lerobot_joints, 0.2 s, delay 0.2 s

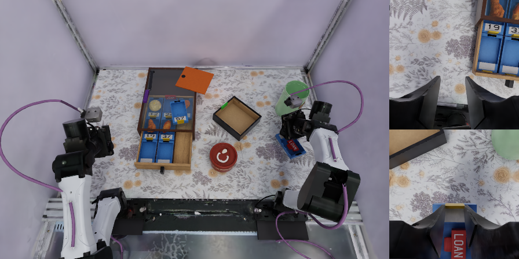R joints -20 75 47 -29 -27 -33, 304 -350 117, 62 26 -74, 37 -93 -2, 29. L joints 11 40 53 -59 5 4, 184 335 220, 71 6 -71, 9 -100 1, 38. Camera -174 -3 966, 49 3 -87, 1 -100 -2
{"right_j1.pos": -20.1, "right_j2.pos": 75.1, "right_j3.pos": 47.1, "right_j4.pos": -28.8, "right_j5.pos": -27.0, "right_j6.pos": -32.7, "right_grip.pos": 34, "left_j1.pos": 11.2, "left_j2.pos": 39.9, "left_j3.pos": 53.3, "left_j4.pos": -59.0, "left_j5.pos": 5.4, "left_j6.pos": 3.9, "left_grip.pos": 44}

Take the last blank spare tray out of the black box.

{"right_j1.pos": -31.7, "right_j2.pos": 85.9, "right_j3.pos": 55.2, "right_j4.pos": -51.1, "right_j5.pos": -45.5, "right_j6.pos": -76.9, "right_grip.pos": 0, "left_j1.pos": 11.2, "left_j2.pos": 39.9, "left_j3.pos": 53.3, "left_j4.pos": -59.0, "left_j5.pos": 5.4, "left_j6.pos": 3.9, "left_grip.pos": 44}
